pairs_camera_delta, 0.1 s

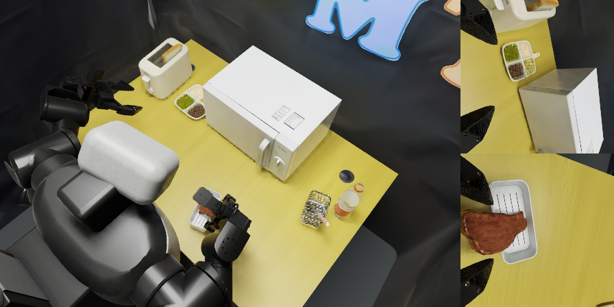R -51 207 1192, -25 7 97, 59 -78 21, 83. L -334 -201 1224, 73 -3 68, 44 79 -44, 92. Camera 1194, -1 -50 -86

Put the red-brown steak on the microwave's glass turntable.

R: position x=+0 y=-1 z=+2 rotation rx=+0.2 ry=+0.0 rz=+0.1 grip=+1
